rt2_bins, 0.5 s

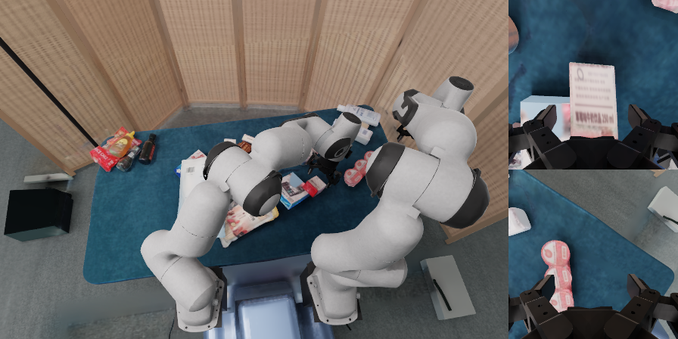R 431 -579 231, 0 0 -100, -79 -61 0, 85. L 381 -244 92, -20 20 -96, -74 -67 1, 85. Camera -165 31 1162, 49 -1 -87, -4 -100 -2

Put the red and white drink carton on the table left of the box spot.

0 128 128 128 128 128 128 1 124 133 106 128 128 128 0
